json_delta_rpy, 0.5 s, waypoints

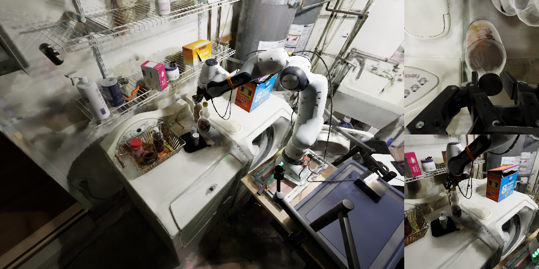R 643 246 170, 29 4 -95, -15 99 0, 35. Camera -208 868 988, 53 -42 -74, -60 -80 2

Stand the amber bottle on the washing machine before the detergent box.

{"arm": {"position": {"x": -4.0, "y": -12.7, "z": 56.9}, "rotation": {"roll": 0.0, "pitch": 0.2, "yaw": -0.1}, "grip": 0.00}}
